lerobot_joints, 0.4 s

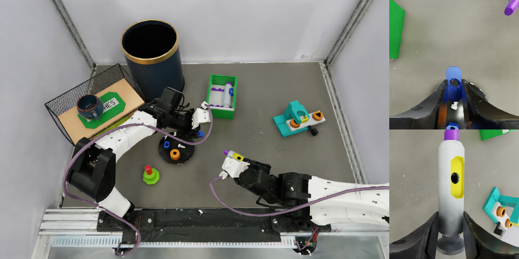R joints 75 51 31 -30 40 -14, 162 -134 126, 73 32 -61, 68 -39 61, 32. L joints -30 92 65 -30 38 48, 290 50 130, 7 -75 -65, -100 -4 -6, 20. Camera -157 31 965, 48 3 -87, 1 -100 -3
{"right_j1.pos": 75.4, "right_j2.pos": 51.5, "right_j3.pos": 31.2, "right_j4.pos": -30.2, "right_j5.pos": 39.8, "right_j6.pos": -14.0, "right_grip.pos": 36, "left_j1.pos": -30.1, "left_j2.pos": 91.6, "left_j3.pos": 64.8, "left_j4.pos": -29.6, "left_j5.pos": 38.3, "left_j6.pos": 47.9, "left_grip.pos": 23}

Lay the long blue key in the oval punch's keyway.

{"right_j1.pos": 75.4, "right_j2.pos": 51.5, "right_j3.pos": 31.2, "right_j4.pos": -30.2, "right_j5.pos": 39.8, "right_j6.pos": -14.0, "right_grip.pos": 0, "left_j1.pos": -41.7, "left_j2.pos": 99.8, "left_j3.pos": 84.6, "left_j4.pos": -49.0, "left_j5.pos": 46.2, "left_j6.pos": 55.5, "left_grip.pos": 0}
